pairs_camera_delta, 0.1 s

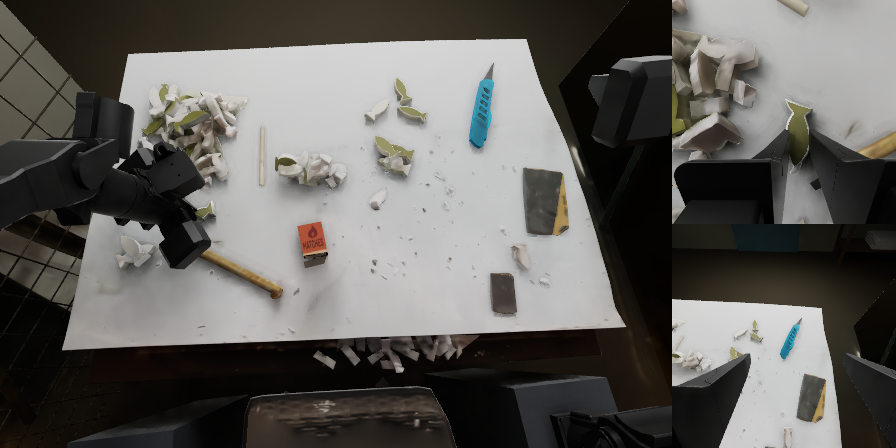R 291 -135 336, -11 -50 86, 99 -12 6, 86. L -229 -13 579, 27 16 95, 59 76 -29, 15. Camera 559, 2 -35 -94

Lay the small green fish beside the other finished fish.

R: position x=+0 y=+0 z=+0 | L: position x=+2 y=-7 z=-18 rotation rx=+0.3 ry=+0.3 rz=-0.2 grip=-3
